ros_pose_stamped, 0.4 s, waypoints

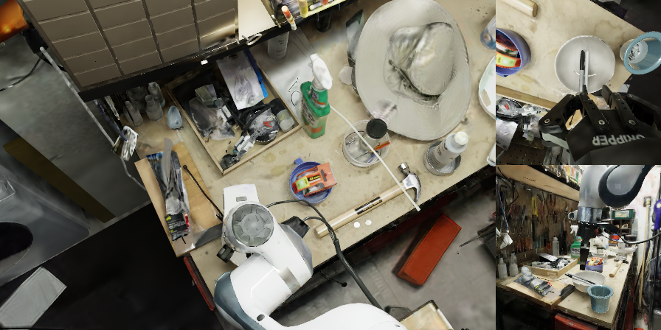R 510 77 110, 14 1 -99, -40 92 -5, 36. Camera 328 157 1273, 26 -15 -95, -49 -87 0
pose: {position: {x: 0.5104, y: 0.0770, z: 0.1100}, orientation: {x: -0.206, y: 0.976, z: -0.011, w: 0.070}}
gripper: {position: 0.0356}

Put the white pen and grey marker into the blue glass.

pose: {position: {x: 0.5321, y: 0.0691, z: 0.1042}, orientation: {x: -0.211, y: 0.975, z: 0.014, w: 0.068}}
